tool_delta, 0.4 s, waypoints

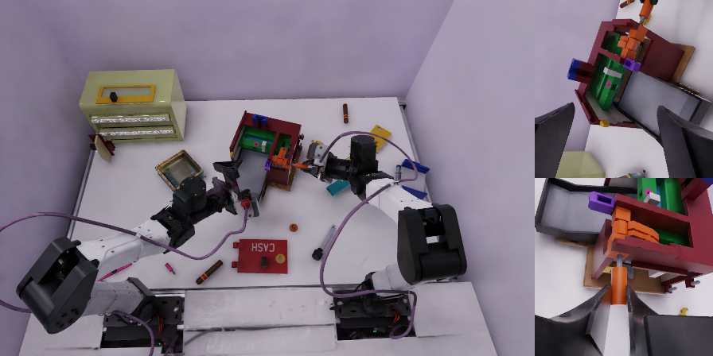R 119 818 525, -87 33 37, 24 -39 89, 16. L -55 770 458, 76 20 61, 23 81 -55, 86. Camera 958, 1 86 51, 100 -1 0

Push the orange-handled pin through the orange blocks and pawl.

R500500500500500500484 L521500473505520533501
